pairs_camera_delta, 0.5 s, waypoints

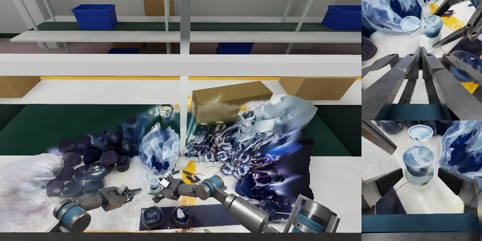R -134 347 898, -60 24 76, 51 -62 60, 83. L -208 349 850, 44 20 88, 74 48 -48, 0. Base. Camera 933, 0 -71 -70

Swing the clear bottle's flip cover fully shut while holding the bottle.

R: position x=-1 y=+7 z=+7 rotation rx=+0.0 ry=-2.6 rz=-1.0 grip=-25 | L: position x=+5 y=-6 z=+22 rotation rx=+4.1 ry=+2.0 rz=-3.5 | base forward=+0 left=+0 turn_left=+0.0
